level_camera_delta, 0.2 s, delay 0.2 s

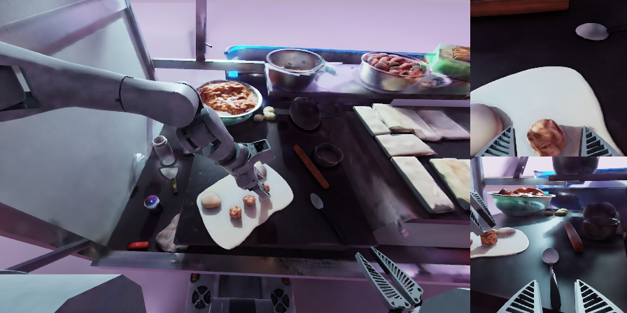R 352 524 90, -30 22 93, 95 0 31, 35. L 97 524 304, 49 87 11, 23 0 -97, 65. Base. Head 0 50. Camera 580, 0 77 64, 100 0 0

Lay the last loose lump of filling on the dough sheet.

R500500500500500500501 L494483499500500500501 B500500500
